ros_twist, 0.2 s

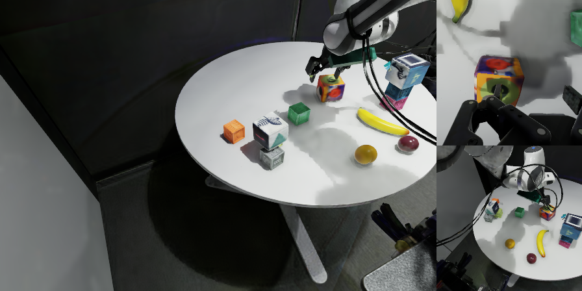R 764 -127 106, 20 -6 -98, 30 96 0, 88. Camera 152 533 657, 65 -24 -72, -42 -90 -9

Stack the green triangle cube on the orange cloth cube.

twist: {linear: {x: -0.033, y: 0.089, z: 0.017}, angular: {x: 0.01, y: 0.01, z: 0.13}}
gripper: {position: 0.088}
